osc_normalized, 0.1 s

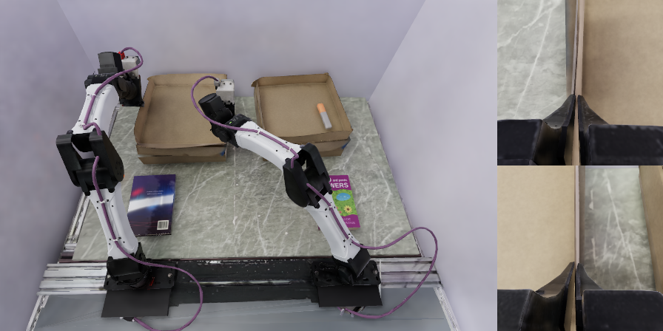R 520 64 143, 90 -1 -43, -1 -100 1, 2. L 563 369 159, 67 -3 -74, 0 -100 4, 2. Camera -122 7 858, 51 -3 -86, -2 -100 2

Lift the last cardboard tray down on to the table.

[-0.039, -0.018, 0.034, 0.005, -0.012, -0.002, 1.00, -0.035, -0.022, 0.067, 0.002, -0.027, 0.006, 1.00]
